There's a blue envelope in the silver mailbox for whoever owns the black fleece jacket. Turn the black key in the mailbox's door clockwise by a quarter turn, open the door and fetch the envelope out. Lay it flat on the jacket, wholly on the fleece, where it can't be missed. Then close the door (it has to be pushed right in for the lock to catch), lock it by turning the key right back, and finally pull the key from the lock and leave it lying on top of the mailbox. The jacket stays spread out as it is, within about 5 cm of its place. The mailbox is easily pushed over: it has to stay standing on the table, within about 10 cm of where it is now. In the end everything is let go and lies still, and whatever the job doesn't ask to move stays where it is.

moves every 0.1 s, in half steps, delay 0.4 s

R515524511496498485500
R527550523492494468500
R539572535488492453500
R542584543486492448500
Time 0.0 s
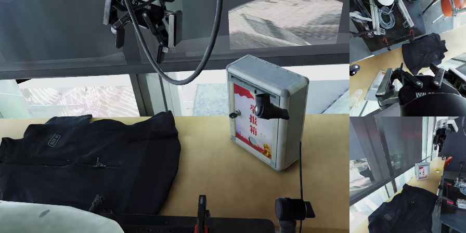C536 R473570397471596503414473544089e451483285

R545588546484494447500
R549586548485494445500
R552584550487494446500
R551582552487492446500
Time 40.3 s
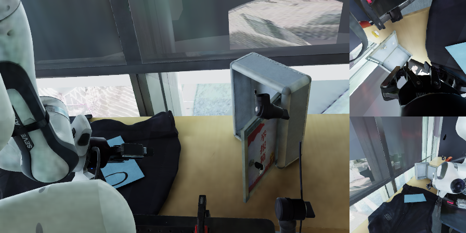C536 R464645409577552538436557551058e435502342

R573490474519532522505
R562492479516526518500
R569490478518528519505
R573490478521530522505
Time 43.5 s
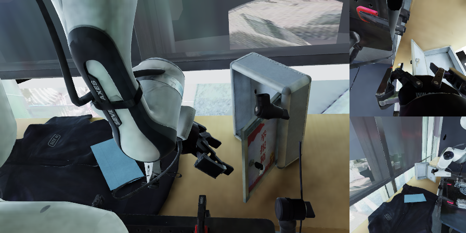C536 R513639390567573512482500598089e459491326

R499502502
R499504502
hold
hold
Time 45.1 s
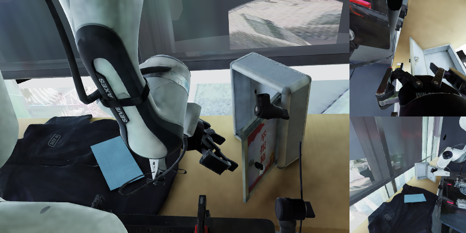C536 R517638393567573513482499598089e460492327

R464506570
R451506575
R450504576
R457500571
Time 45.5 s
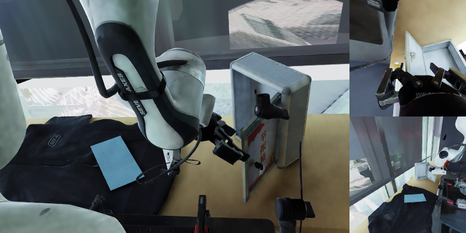C536 R524638400567573514481498598089e462494331

R466500575495502496500
R471500579495502496500
R477500575495502498500
R486500581495502498500
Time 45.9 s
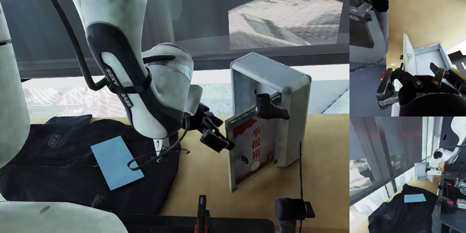C536 R516639411566574515480497598089e460497336

R492500586495500498500
R498500582495500498500
R507502587495500498500
R515502590493498497500
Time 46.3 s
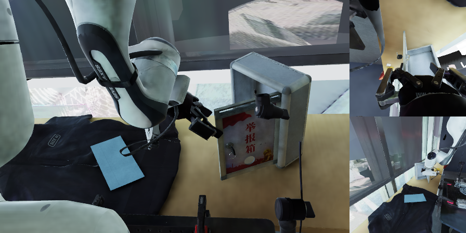C536 R511639423566574516479497598089e458500341

R517502584495498498500
R528502585495498498500
R539504583494498499500
R544502579494498499500
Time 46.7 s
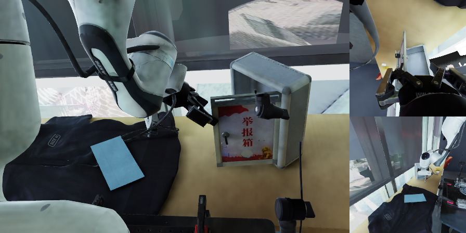C536 R510638436566573517477497597089e458505347

R552502576494496499500
R556504575496496500500
R555504568
R553504563497498503500
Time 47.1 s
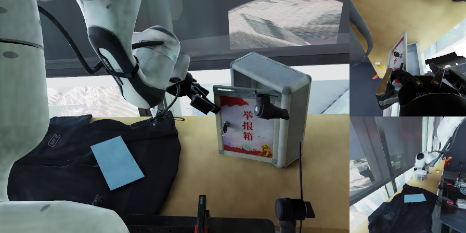C536 R512638448566573519474498597089e459510352

R545504551
R540504542
R525502527
R512502516
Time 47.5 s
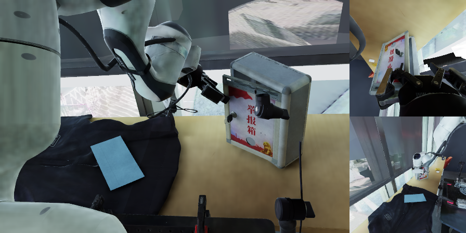C536 R521638459567572520471499596089e463518357

R503500508
R499498506
R486502478495492502500
R473506453493482501500
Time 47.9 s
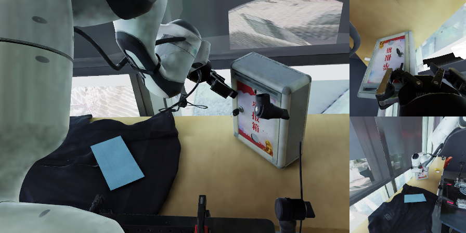C536 R527639465567572521471500596089e465522360

R472506446494482499500
R482510428490480493500
R491504426489480491500
R495502428490480489500
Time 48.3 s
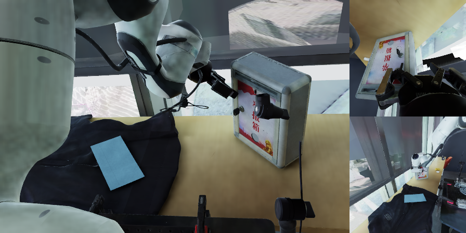C536 R526640465566572522469500595089e466523360

R496494441493486492500
R497492448494490493500
R495488456494490493500
R496488459495490491500
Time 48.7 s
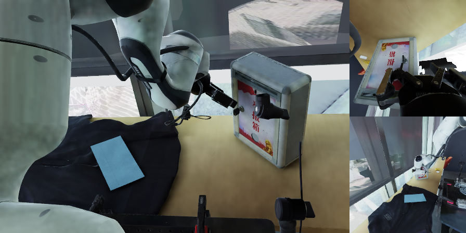C536 R524645459565572525458506590089e465521359

R497488462497492492500
R497488462496492494500
R498488464498492495500
R498486464498494495500
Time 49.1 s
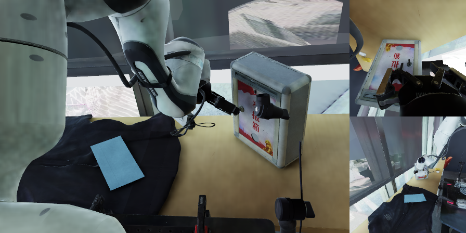C536 R524648454565571527451512587089e465520358

R499486467498494495500
R497482472
R496478479
R497476481
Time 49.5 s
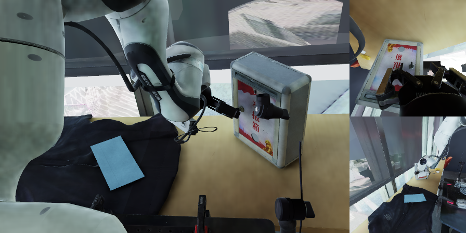C536 R524650451566570528448516584089e464520358

R497476483
R497478483
R497484488
R499492493
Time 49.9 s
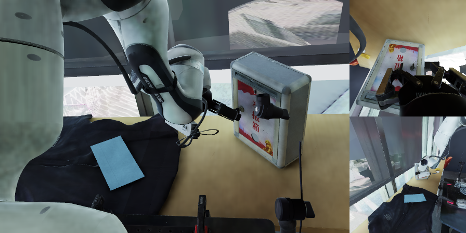C536 R524651449566569529446518582089e463519358

hold
R502504501
R501506503
R501506503
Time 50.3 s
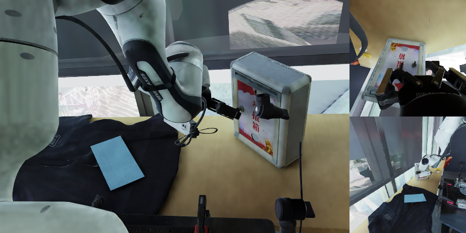C536 R523648447567568529446518582089e462517357

R502504505
R502504505
R502504505
R502504505
R502504505
R502504505
R509508509500502500481
R517512512500502500481
R517512512500504500484
R519514511500504500474
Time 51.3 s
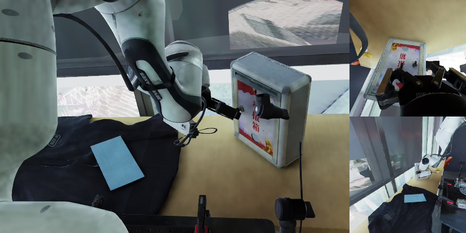C536 R523647446567569529446517582089e462516356

R521514512499506502481
R521514512499506502483
R520512509499506502492
R513510506499504502460
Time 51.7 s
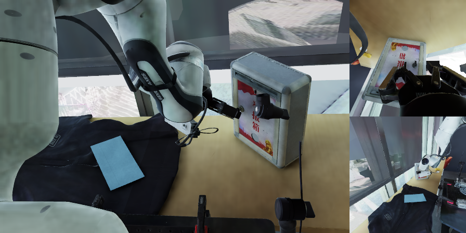C536 R524648447567568529446518583069e463517357

R507508503499504502460
R505506502499504502460
R504506502499504502463
R504504502499504502472
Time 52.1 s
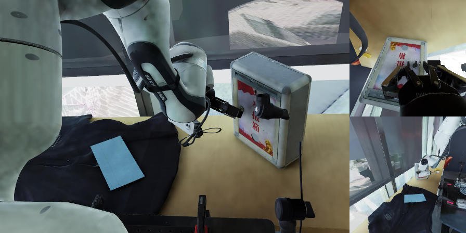C536 R527649449568568529448517583049e463519358

R504504502497502501481
R502504501497500501490
R502502501497500501495
R503502499497500501495
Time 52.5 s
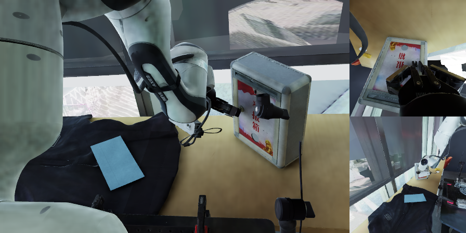C536 R527650449568568528448517584015e464520358

R503502499497500501495
R501504498
hold
hold
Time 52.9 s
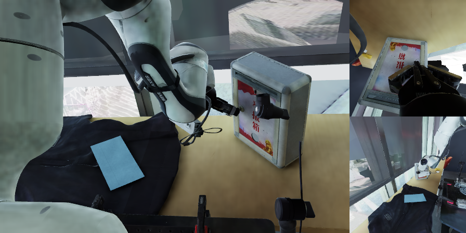C536 R527650449568568528449517584006e464520359

hold
R499502497486500492495
R502502496472500483495
R502502496461500474495
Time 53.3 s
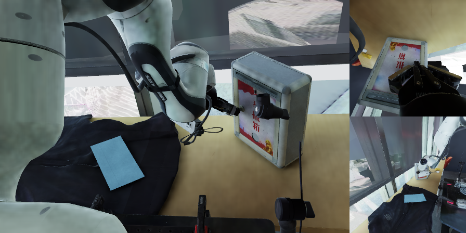C536 R528650449567569527449517584006e464520359

R503502497456500471495
R503502497455500469495
R505502498453500468495
R505502498453500468495
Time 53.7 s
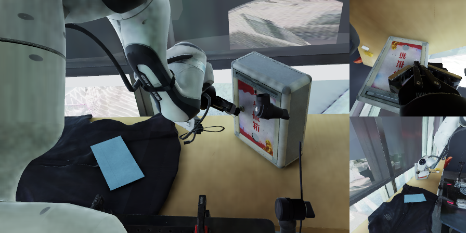C536 R528650449570568522449526582006e464521359

R505500498453500468495
R507500499453502468495
R507500499453502468495
R506500501453502468495
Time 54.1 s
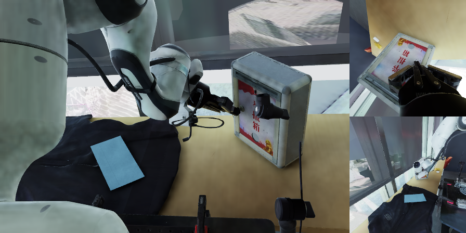C536 R528649449579561507454551573006e460526363

R505500502453500468495
R505500504453500468495
R504498506456500467495
R504498506456502467495
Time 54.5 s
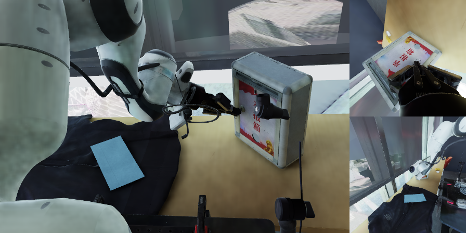C536 R528649448587548494463573557006e456535367

R504498506456502467495
R503498508456500467495
R502498510456500465495
R501498512456498465495
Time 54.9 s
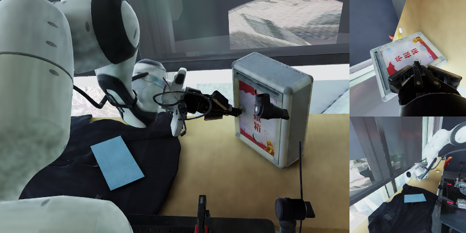C536 R529649448593532485475590536006e453546371

R501496513456498465495
R499498517472496474495
R498498519486496483495
R498498519496494489495
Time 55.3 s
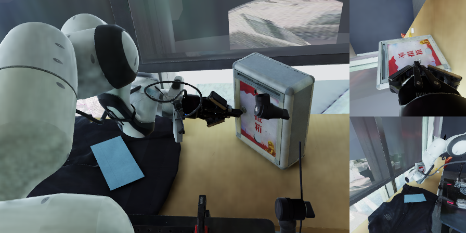C536 R529649447597514478489599513006e450560373

R498498519501494494495
R498498519502494495495
R498498519503494497495
R498498519503494497495
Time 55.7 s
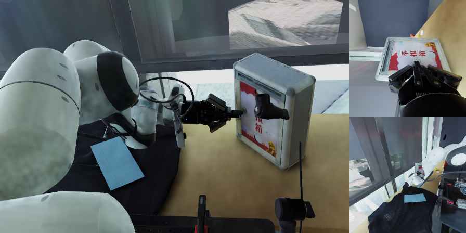C536 R529649446597500476499600496006e448571373

R498498519503494497495
R498498519503494497495
R498498519503492497495
R498498519503492497495
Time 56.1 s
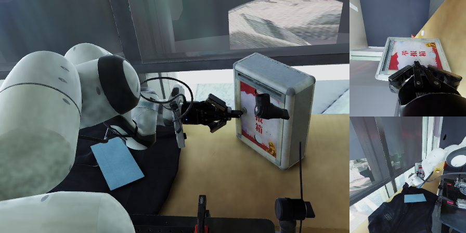C536 R530649446597499475500600495006e448573373

R498498519503492497495
R498498519503492497495
R493498510504494500495
R488498501505496502495
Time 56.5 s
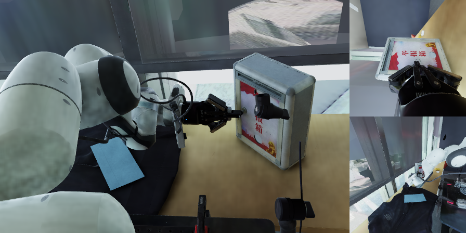C536 R529649446597498475501600495006e447573373

R481498494505498502495
R474498484506500505495
R463498479506500505495
R455498473506500505495
R451498472507500503495
R454498475507500503495
R456498476507500503495
R458498477506500505495
R458496477506500505495
R458496477506502505495
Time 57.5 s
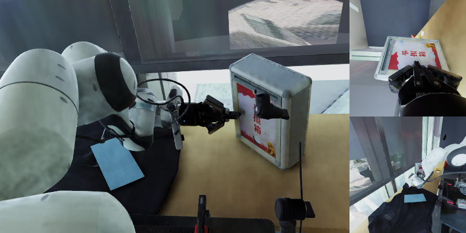C536 R527649445597498476501600495006e446571373

R456496476506502505495
R461496480506500505495
R464496482506500505495
R470496484506500505495
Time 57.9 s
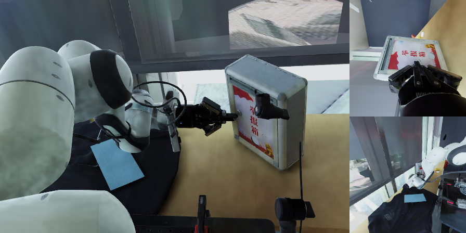C536 R525649443597498476501600495006e445570373

R472496485506500505495
R473496486506500505495
R475496487506500505495
R479496488505500504495
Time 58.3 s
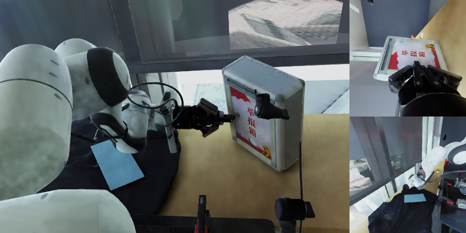C536 R523649442597498475501600495006e444568373

R483496490
R488496492
R494496495
R499496497
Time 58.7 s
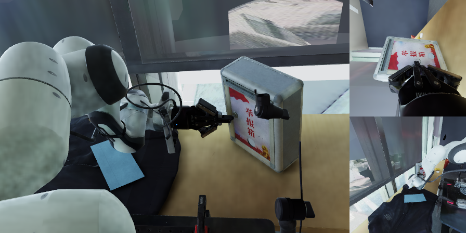C536 R522649441597499475500600497006e443567373

R504496500
R506496501
R508496501
R508496501
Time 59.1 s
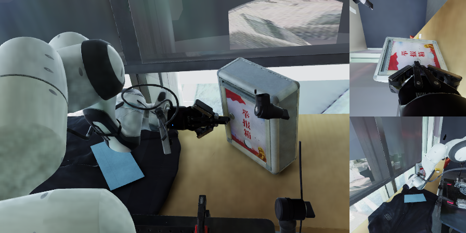C536 R519649440597501475498600498006e442564373

R508498501
R506498501
R505498502
R505498502
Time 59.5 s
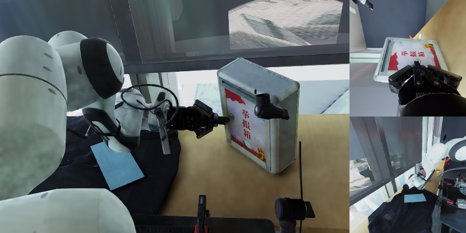C536 R519649440597502475498600498006e442564373

R503498503
R503498503
R503498503
R501498503502498496495
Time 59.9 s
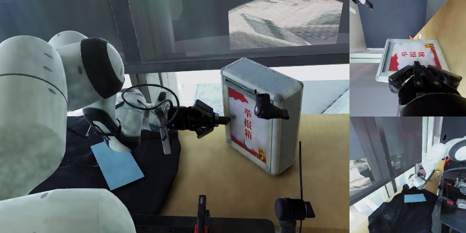C536 R519649440597502475498600498006e442564373

R501498503504496495495
R502500501504492495495
R502500501505490494495
R502500501502492495495
R499498502500492496495
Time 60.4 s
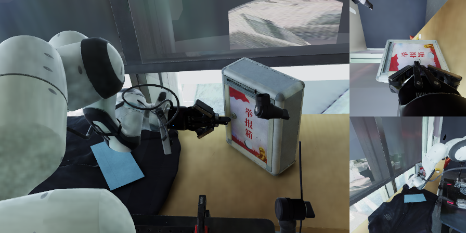C536 R519649440597502475498600499006e442564373

R501498503499494497495
hold
hold
R500498504
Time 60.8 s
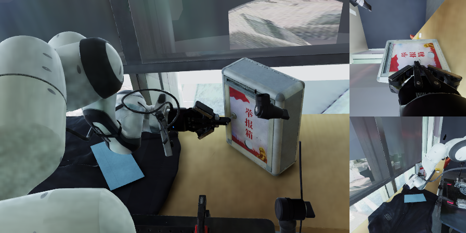C536 R519649440597500477500600501006e442564373

R498498504
R498498504
R498498504
R498498504
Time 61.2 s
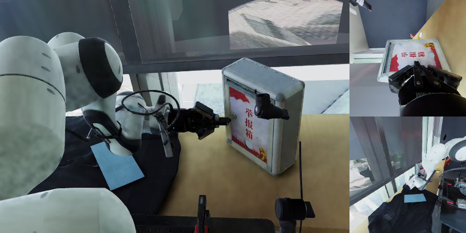C536 R520649439598499478501600501006e442563373

R498498504
hold
hold
hold
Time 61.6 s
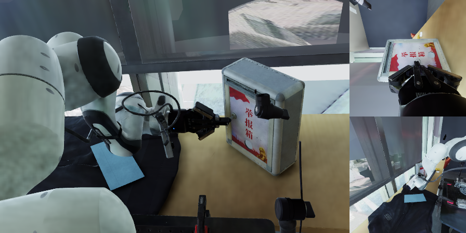C536 R520649439598499479501600501006e441563373

R493498497
R485496493
R479496488
R472496483
R471496482
R471496482
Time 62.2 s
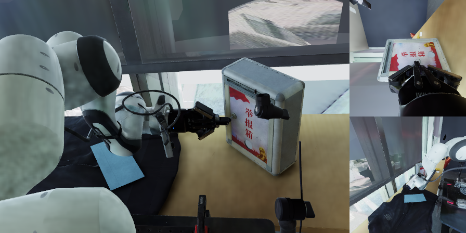C536 R520649440598499479501600501006e441563373

R475496482
R479494479
R479494478
R480494476
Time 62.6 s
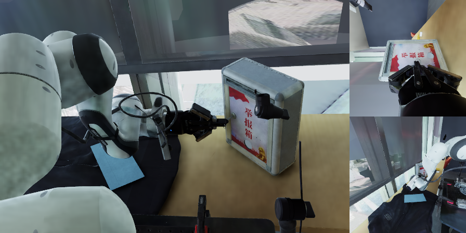C536 R518649439598499480501600501006e440562373

R484494477500506500495
R488494482500506500495
R492494483500506500495
R494494484502508501495
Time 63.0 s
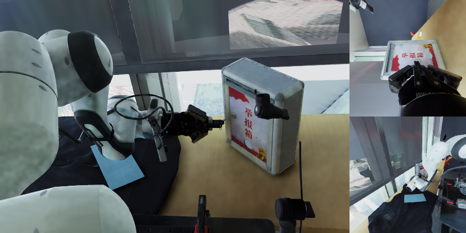C536 R514649438598499482501600501006e438560372

R494494484502508501495
R493494486502508501495
R496496485500508500495
R497498488500506500495
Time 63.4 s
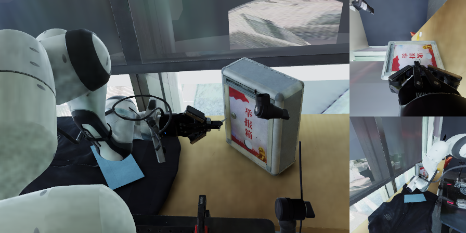C536 R513649437598499482501600501006e437559372

R500500491
R502502495
hold
hold
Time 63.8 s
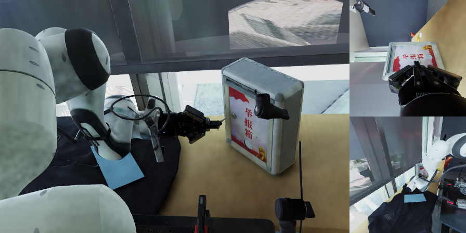C536 R512648436598499481501600501006e437559372

hold
hold
hold
hold
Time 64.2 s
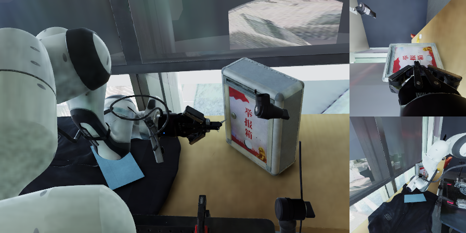C536 R513649435598499479501600501006e438558372

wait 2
R493460497510502513495
R486422492518504528495
R483386488525504542495
R485362485528504550495
R492350479527504552495
R496350474526502553495
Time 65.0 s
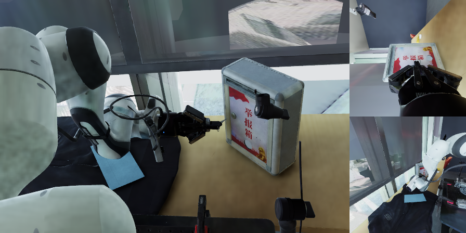C536 R512647435598501478500600503006e438555372

R503354475524500550495
R507358479522498549495
R525380487518498543495
R543402497517498540495
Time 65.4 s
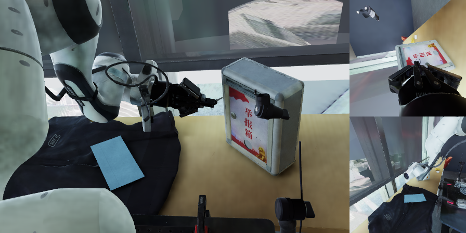C536 R510627437594523476481596518006e442530365

R565446507512496532495
R580480516508496526495
R582504522504496520495
R581522525502496516495
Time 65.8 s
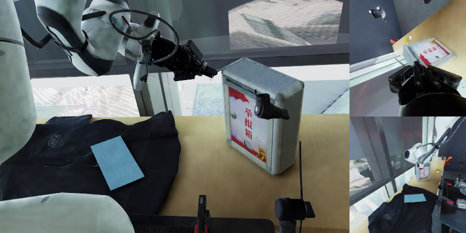C536 R513604436586546479461586532006e449508351

R576526532501496512495
R567526537502496510495
R550526535499494506495
R537534534498494505495
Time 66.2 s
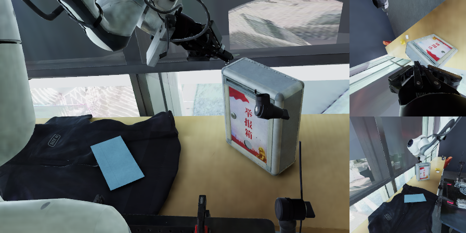C536 R524597437579558482451579538006e455502344

R529538533498494504495
R525540531498496504495
R523534528497496503495
R522532525
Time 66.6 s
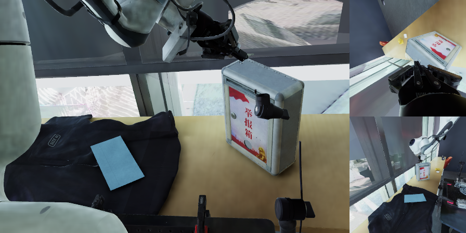C536 R532599438577562483448575540006e459503345

R518532523497494501495
R516532523497494501495
R514532522
R515532520
